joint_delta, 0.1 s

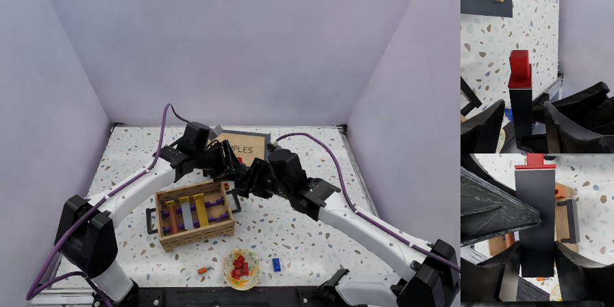R joints 39 74 60 -21 -1 47, 284 -37 221, 62 53 -57, 10 -78 -62, 38. L joints -33 96 80 -23 29 -49, 323 -24 226, 31 -77 -57, -9 -62 78, 44. Camera -110 21 871, 62 -2 -78, -2 -100 2

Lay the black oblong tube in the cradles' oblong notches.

R500500500499500500462 L499503506490498501456
